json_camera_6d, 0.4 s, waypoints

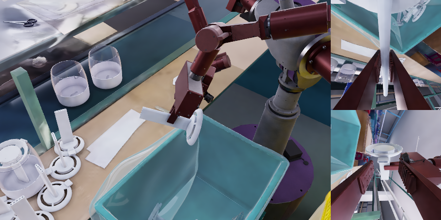R 100 -18 995, -27 54 -80, 30 -74 -60, 42. L 20 23 896, -38 72 58, -3 61 -79, 11. Camera 950, 0 -72 -70
{"right": {"position": [0.100, -0.018, 0.995], "rotation": [0.915, 0.402, -0.035, 0.303, -0.742, -0.598], "gripper": 0.042}, "left": {"position": [0.020, 0.023, 0.896], "rotation": [0.924, 0.318, 0.212, -0.030, 0.614, -0.789], "gripper": 0.011}}

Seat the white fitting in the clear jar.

{"right": {"position": [0.100, -0.011, 0.990], "rotation": [0.917, 0.398, -0.035, 0.300, -0.744, -0.597], "gripper": 0.042}, "left": {"position": [0.020, 0.023, 0.896], "rotation": [0.924, 0.318, 0.212, -0.030, 0.614, -0.789], "gripper": 0.000}}
